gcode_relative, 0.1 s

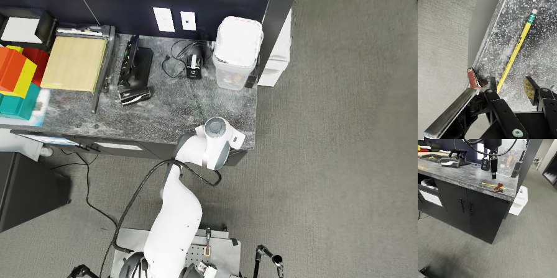R 811 -142 73, 20 -15 -97, 89 44 12, 40. Camera 538 -96 1039, 25 4 -97, 14 -99 0

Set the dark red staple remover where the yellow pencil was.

G91 G1 X-5.7 Y-3.9 Z0.8 A-0.5 B0.5 C2.1 S40.4
